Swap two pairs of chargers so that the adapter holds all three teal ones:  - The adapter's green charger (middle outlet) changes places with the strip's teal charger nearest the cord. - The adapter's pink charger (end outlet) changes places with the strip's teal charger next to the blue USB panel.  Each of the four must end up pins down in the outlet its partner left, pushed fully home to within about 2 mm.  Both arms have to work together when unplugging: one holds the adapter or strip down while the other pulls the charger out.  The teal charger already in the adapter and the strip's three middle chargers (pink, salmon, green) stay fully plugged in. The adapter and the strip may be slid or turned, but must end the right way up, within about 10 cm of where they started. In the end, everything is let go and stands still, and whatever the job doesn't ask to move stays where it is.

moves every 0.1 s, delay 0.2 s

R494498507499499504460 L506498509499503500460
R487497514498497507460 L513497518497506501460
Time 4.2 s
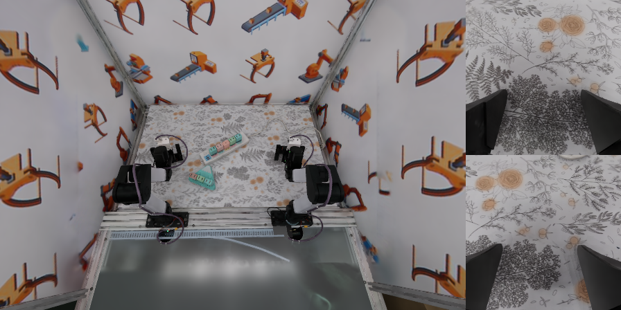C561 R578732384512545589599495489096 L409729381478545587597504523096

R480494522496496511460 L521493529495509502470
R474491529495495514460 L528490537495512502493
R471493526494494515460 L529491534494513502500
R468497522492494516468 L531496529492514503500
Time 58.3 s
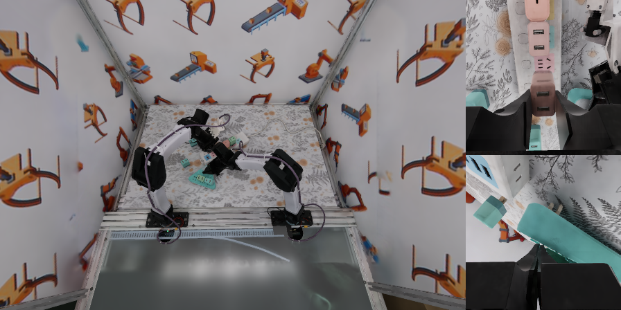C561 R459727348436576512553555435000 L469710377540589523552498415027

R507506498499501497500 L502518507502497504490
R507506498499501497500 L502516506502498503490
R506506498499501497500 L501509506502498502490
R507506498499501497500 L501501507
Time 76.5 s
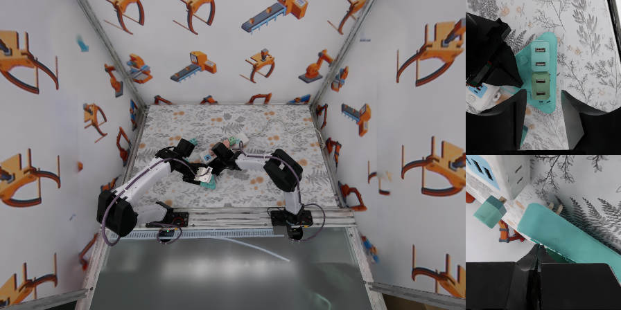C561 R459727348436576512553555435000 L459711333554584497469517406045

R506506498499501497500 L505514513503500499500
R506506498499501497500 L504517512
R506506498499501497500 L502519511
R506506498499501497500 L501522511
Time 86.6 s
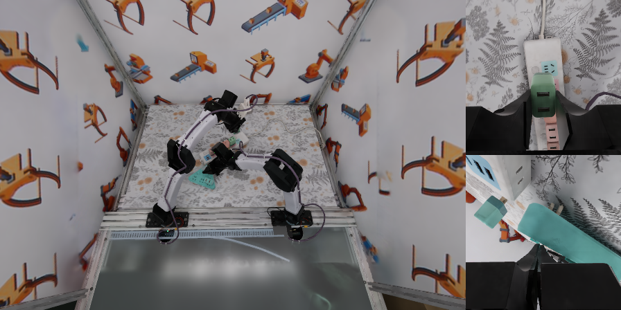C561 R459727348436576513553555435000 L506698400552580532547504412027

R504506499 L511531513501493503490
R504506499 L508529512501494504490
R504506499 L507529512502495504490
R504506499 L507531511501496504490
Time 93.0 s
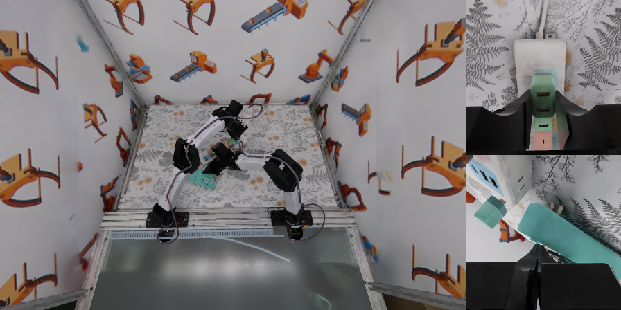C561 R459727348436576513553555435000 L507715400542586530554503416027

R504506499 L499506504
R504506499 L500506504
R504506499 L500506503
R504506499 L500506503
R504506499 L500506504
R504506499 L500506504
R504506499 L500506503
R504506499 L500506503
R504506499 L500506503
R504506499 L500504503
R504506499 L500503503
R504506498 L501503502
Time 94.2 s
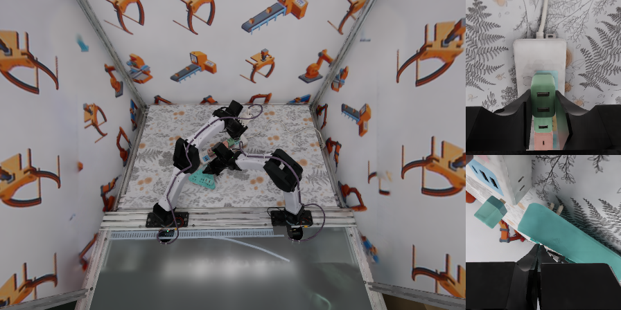C561 R459727348436576513553555435000 L507716400542586530554503416027

R504506498 L501502502
R504506499 L501502502
R504506499 L501502502
R504506499 L501502501
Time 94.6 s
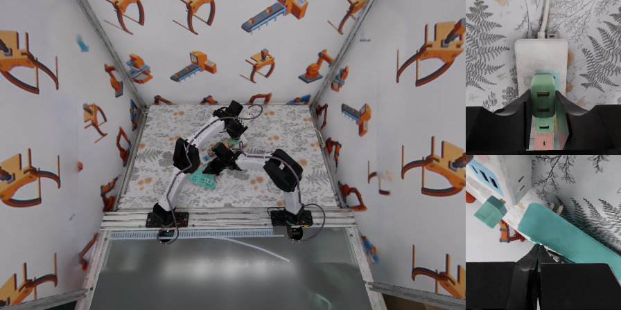C561 R459727348436576513553555435000 L507716400541586530555504416027

R504506499 L502502501
R504506499 L502501501
R504506499 L501502501
R504506499 L501501501
R504506498 L502501501
R504506499 L502502500
R504506499 L501503501
R504506499 L501505501499500500490
R504506499 L501507500
R504506499 L501510500498501501490
R504506499 L501512500
R504506498 L500514500
R504506499 L501512500498500501490
R504506499 L501511500
R504506499 L501511500
R504506499 L501510500
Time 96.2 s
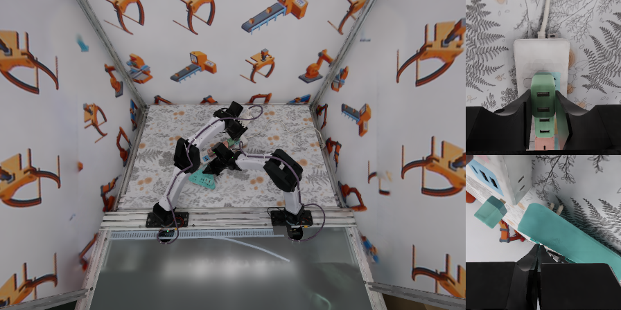C561 R459727348436576513553555435000 L507718400540587530555503416027

R504506499 L501510500
R504506499 L501511500
R504506498 L501510501
R504506498 L501510501
R504506499 L501509501
R504506499 L500503500
R504506499 L500503500
R504506499 L500503500
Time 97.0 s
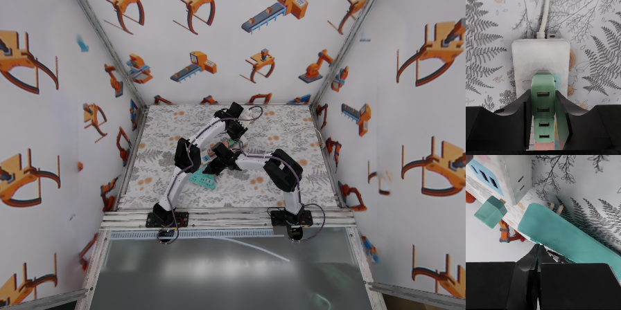C561 R459727348436576513553555435000 L507719400540587529554503416027

R504506499 L500503500
R504506499 L500503499
R504506498 L500503499
R504506499 L499503499
R504506499 L499503499
R504506499 L499503499
R504506499 L500503499
R504506499 L495517494496500503490
R504506499 L491531490493500505490
R504506499 L488540486491500507490
R504506499 L485550482488500509490
R504506499 L482558478486500511490
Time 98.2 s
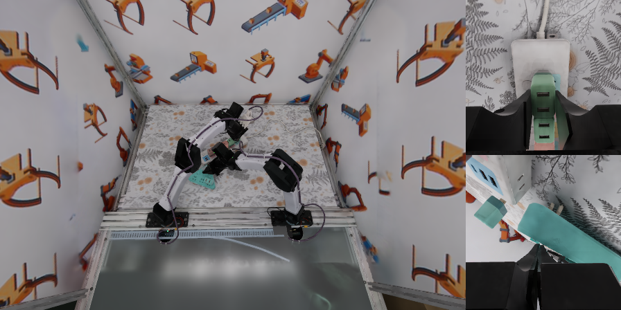C561 R459727348436576513553555435000 L507720400540587529554503416027

R504506499 L482557478486500511490
R504506499 L483556478486500511490
R504506498 L483554478486500511490
R504506499 L483554478486500511490
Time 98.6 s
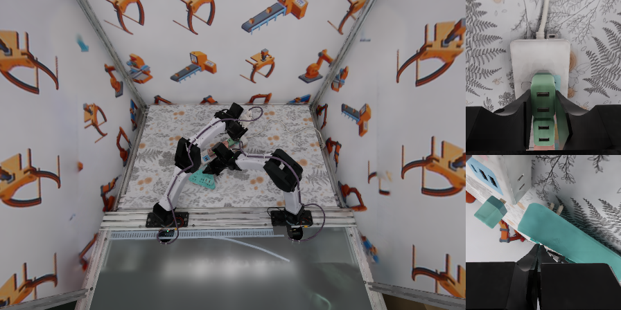C561 R459727348436576513553555435000 L507721400540587529554503416027

R504506499 L483554477486500511490
R504506499 L483554477486500511490
R504506498 L483554478486500511490
R504506499 L483554478486500511490
R504506499 L483554478486500511490
R504506499 L483554477486500511490
R504506499 L483554477486500511490
R504506499 L483554478486500511490
R504506499 L483554478486500511490
R504506499 L483554478486500511490
R504506499 L483554477486500511490
R504506498 L483554477486500511490
R504506498 L500500500500500500490
R504506499
R504506499
R504506499 L500502499
R504506499 L500502499500500500517
R504506499 L499502500500500500517
R504506499 L499502500500500500516
R504506498 L499497500
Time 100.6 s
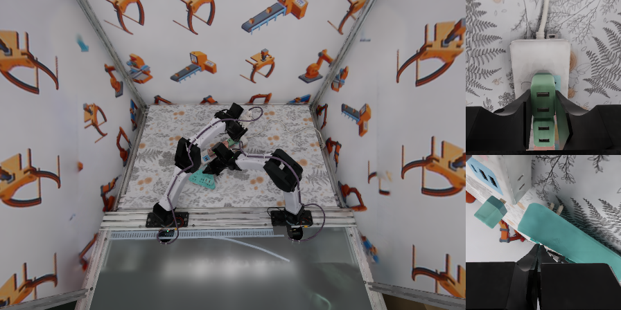C561 R459727348436576513553555435000 L507722400540587529554503416035

R504506499 L500490500
R504506499 L501488501
R504506499 L501488501
R504506499 L501482501
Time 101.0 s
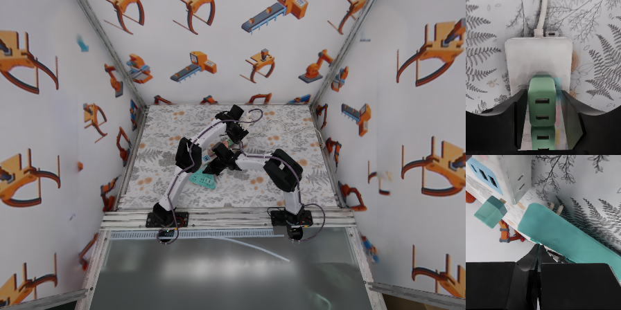C561 R459727348436576513553555435000 L507725400539588527554502416043

R504506499 L500477501
R504506499 L501466501503500498500
R504506498 L501455501504500497500
R504506498 L496440500506500496500
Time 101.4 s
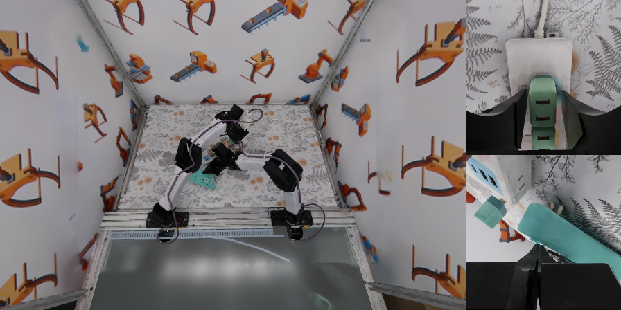C561 R459727348436576513553555435000 L507725400539588528554502416043

R504506499 L490431497507500495500
R504506499 L476435498506500496526
R504506499 L463439503507500497526
R504506499 L465454504505500498516
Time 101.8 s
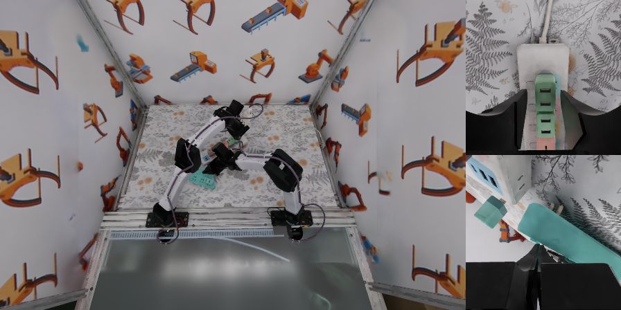C561 R459727348436576513553555435000 L508714402542585532554504416048

R504506499 L459475502501500501500
R504506499 L459489499498502503500
R504506499 L456495496496503504500
R504506499 L452490496497503502500
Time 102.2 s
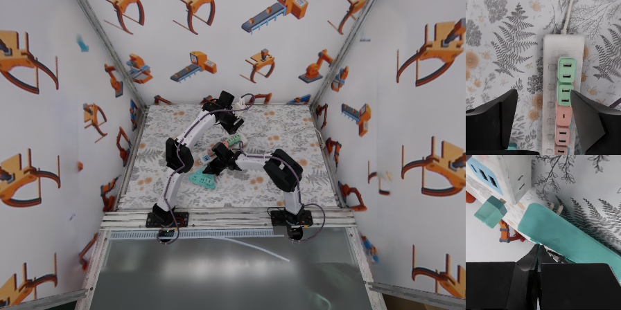C561 R459727348436576513553555435000 L497702405542582539557509418069

R504506499 L451484494497503501500
R504506498 L453480491498504500500
R504506498 L456479489498504499500
R504506499 L456483485497505499500
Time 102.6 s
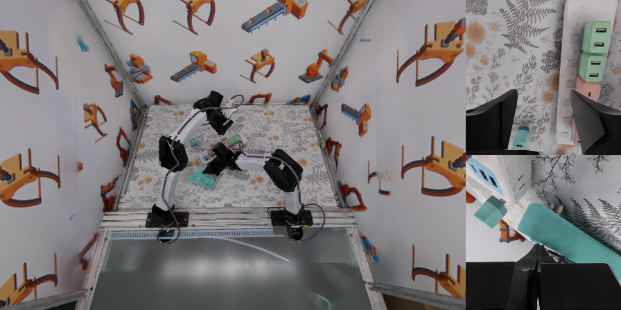C561 R459727348436576513553555435000 L484706407537586536558509419069

R504506499 L456486484496505499500
R504506499 L456488482496504499500
R504506498 L457490480496504499500
R504506499 L458490478496504498500
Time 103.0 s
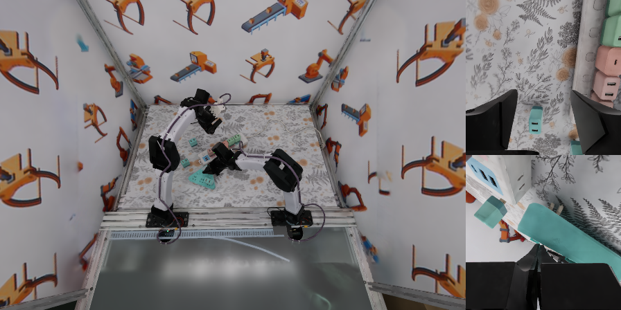C561 R459727348436576513553555435000 L467704407535587535558509419069

R504506499 L461493478495505498500
R504506499 L464496478495505497500
R504506499 L470499477495505497500
R504506499 L483496479496504496500
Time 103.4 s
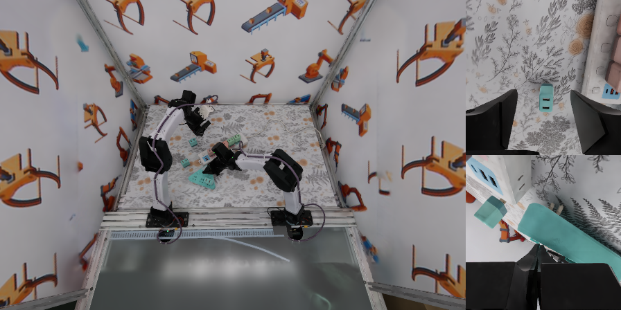C561 R459727348436576513553555435000 L452706404533589532558508419069

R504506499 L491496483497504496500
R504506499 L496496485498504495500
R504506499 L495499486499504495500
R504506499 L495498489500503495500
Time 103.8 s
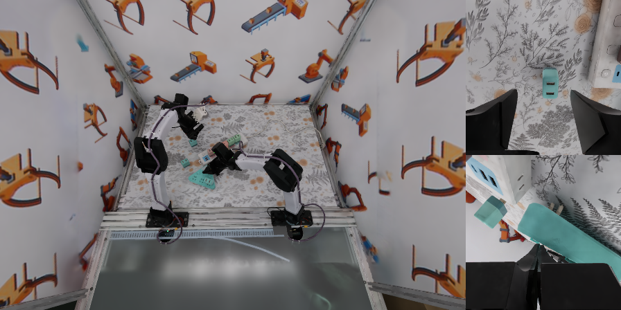C561 R459727348436576513553555435000 L444710400533591527557504418069

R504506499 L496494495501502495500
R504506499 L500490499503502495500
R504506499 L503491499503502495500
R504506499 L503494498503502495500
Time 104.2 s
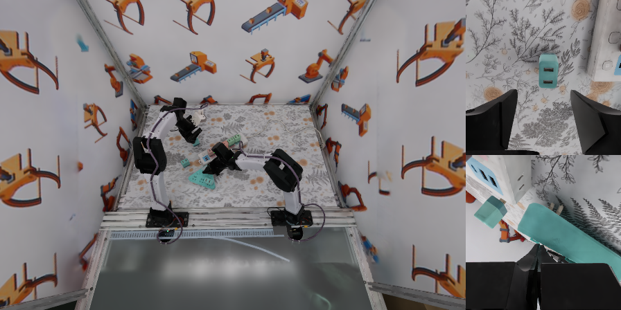C561 R459727348436576513553555435000 L442714397533592523556501417069

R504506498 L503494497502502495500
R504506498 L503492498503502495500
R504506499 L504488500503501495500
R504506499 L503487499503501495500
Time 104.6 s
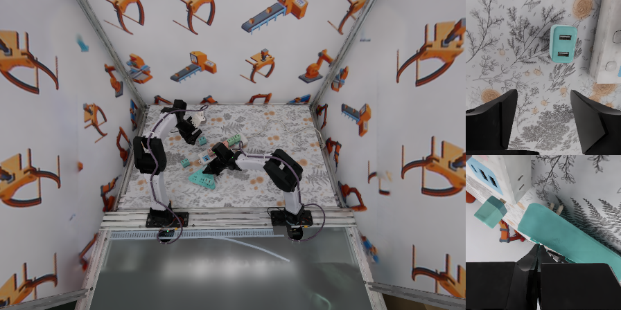C561 R459727348436576513553555435000 L442717397533592523556501417069

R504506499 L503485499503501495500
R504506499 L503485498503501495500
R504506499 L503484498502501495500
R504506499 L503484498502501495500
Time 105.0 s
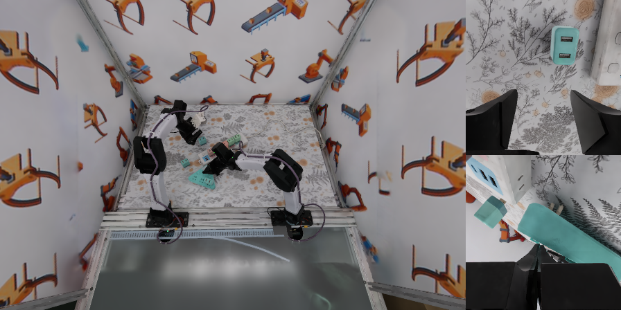C561 R459727348436576513553555435000 L442718397533591524556502417069

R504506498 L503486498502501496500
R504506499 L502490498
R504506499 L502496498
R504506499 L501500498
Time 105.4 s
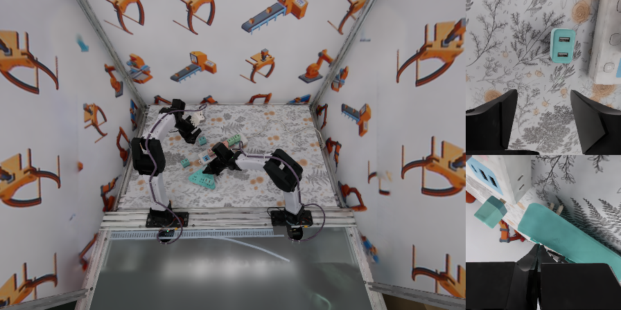C561 R459727348436576513553555435000 L442715397536590526556502417069

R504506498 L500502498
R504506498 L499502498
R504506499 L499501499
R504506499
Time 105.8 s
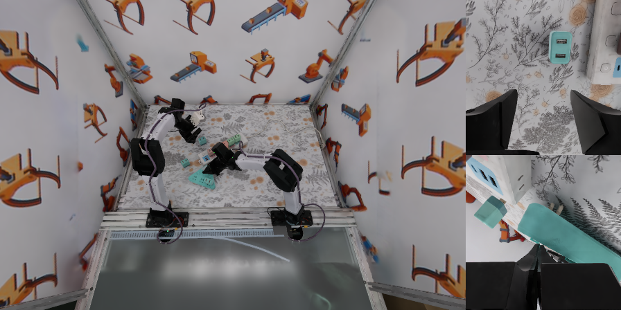C561 R459727348436576513553555435000 L443713397537589527555502416069

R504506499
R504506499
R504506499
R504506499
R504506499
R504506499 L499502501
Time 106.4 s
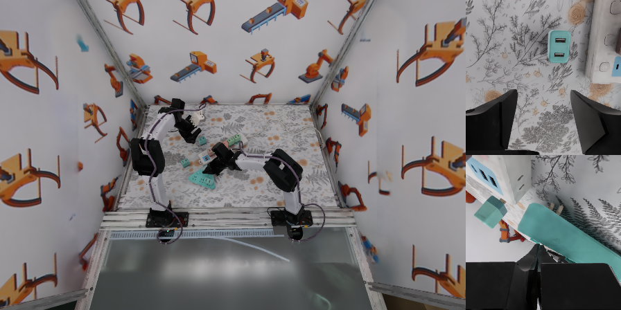C561 R459727348436576513553555435000 L443713397537589526555502416069

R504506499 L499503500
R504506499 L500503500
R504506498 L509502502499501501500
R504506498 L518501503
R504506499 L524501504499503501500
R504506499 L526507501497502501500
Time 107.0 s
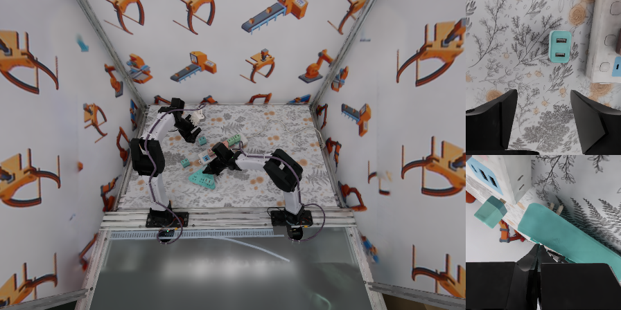C561 R459727348436576513553555435000 L443712398537589527555502417069

R504506499 L525512498496502501500
R504506499 L520513498495500502500
R504506499 L514511498496499502500
R504506499 L512510499497499502500
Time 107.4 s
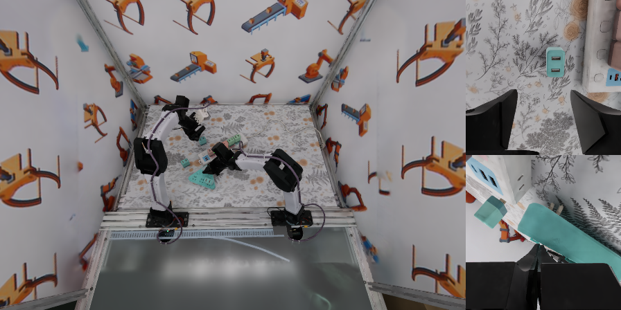C561 R459727348436576513553555435000 L449710399539588527552503414069

R504506499 L511511498497499502500
R504506499 L513511499497499502500
R504506499 L514511499497500502500
R504506498 L513511499497500502500
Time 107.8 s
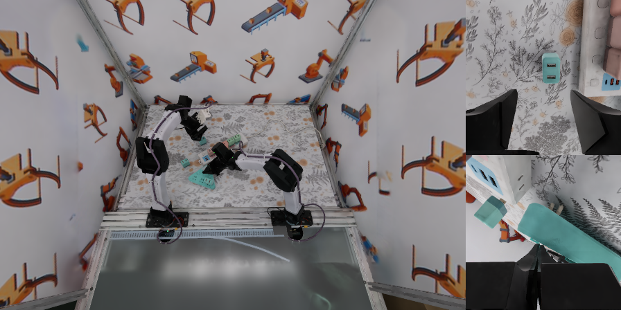C561 R459727348436576513553555435000 L451711399540588526551503414069

R504506498 L510511499497499503500
R504506499 L507511498497499503500
R504506499 L505511498497498503500
R504506499 L504512498497498503500
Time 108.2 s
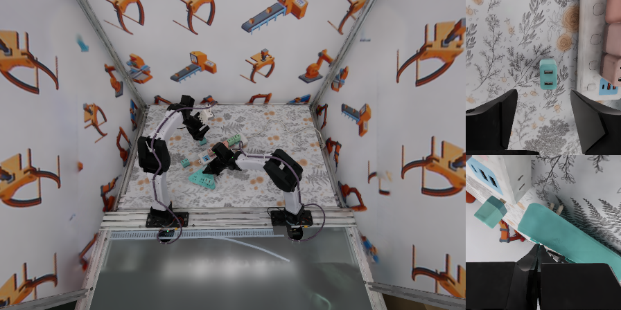C561 R459727348436576513553555435000 L454711400540588526550502414069

R504506499 L504511498497499503500
R504506499 L504511498497499503500
R504506499 L504510498498499502500
R504506499 L502506499
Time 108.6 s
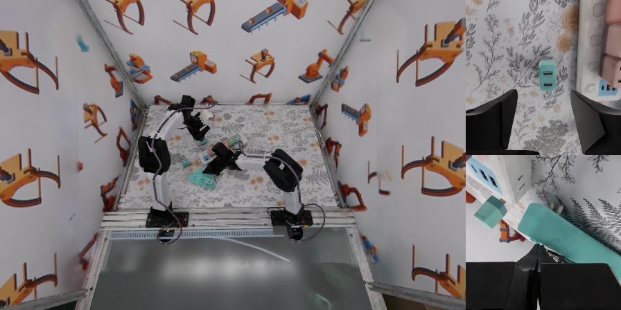C561 R459727348436576513553555435000 L454712400539588525551502414069

R504506498 L500502499
R504506499 L499502499
R504506499 L499502499
R504506499 L499502499
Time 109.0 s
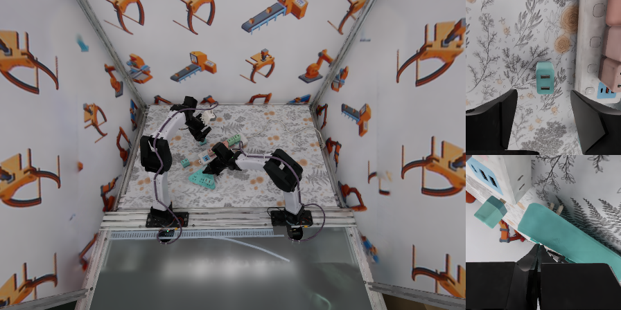C561 R459727348436576513553555435000 L455713399538589524551501414069

R504506499 L499502499
R504506499 L499502499
R504506499 L499502499
R504506498
R504506498
R504506499
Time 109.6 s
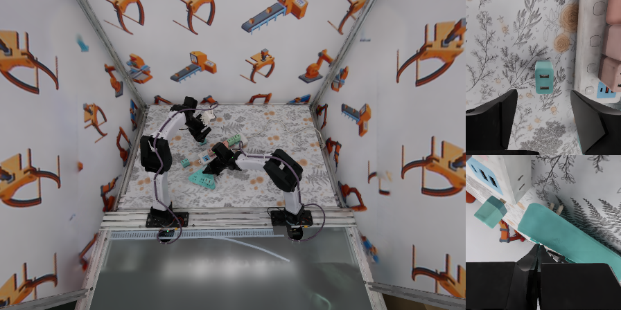C561 R459727348436576513553555435000 L455714399537590523552501414069

R504506499 L501504502
R504506499 L502510502
R504506499 L503515503
R504506499 L504516505503501499500
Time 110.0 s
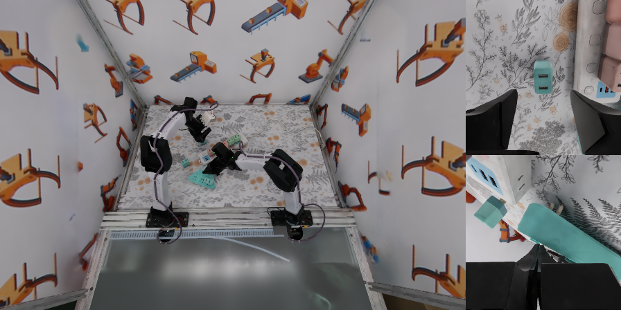C561 R459727348436576513553555435000 L455715398537590522552500414069

R504506499 L504514507504501499500
R504506499 L504512508504501499500
R504506499 L504508509504501499500
R504506499 L505508509504501499500
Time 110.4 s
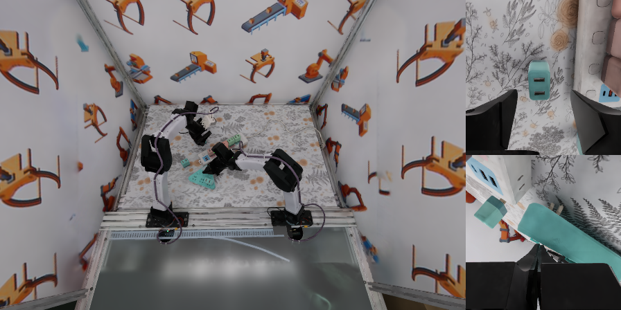C561 R459727348436576513553555435000 L455720397537591521552499414069

R504506498 L504509508503501499500
R504506498 L504511506
R504506499 L504511506
R504506499 L504510506
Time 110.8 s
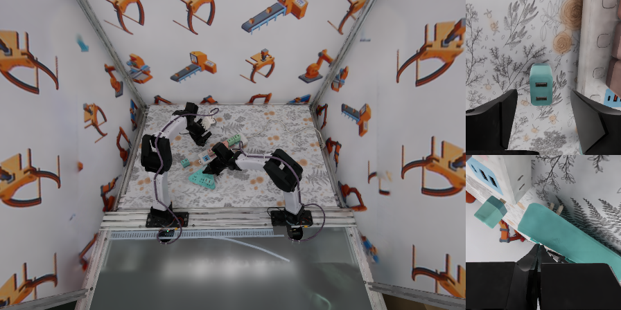C561 R459727348436576513553555435000 L455722398537590523552500414069

R504506499 L504507506
R504506499 L504504506
R504506499 L504503505
R504506499 L503503505
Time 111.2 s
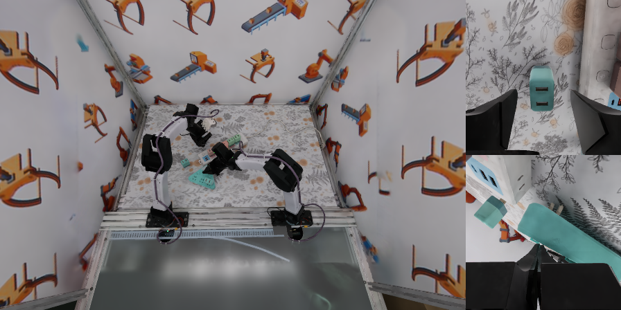C561 R459727348436576513553555435000 L455724398537590523552500414069

R504506499 L503503504
R504506499 L503503503
R504506498 L503502502
R504506498 L502501501
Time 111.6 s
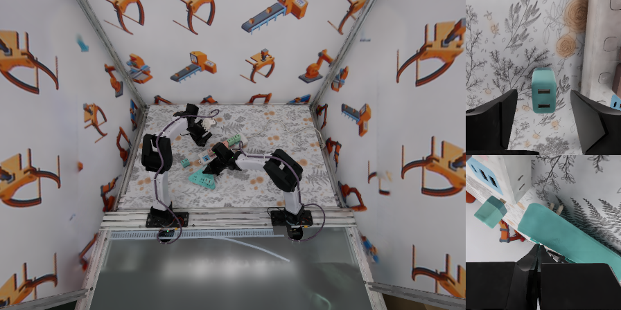C561 R459727348436576513553555435000 L455725399537590524552501414069

R504506499 L502500500
R504506499
R504506499
R504506499
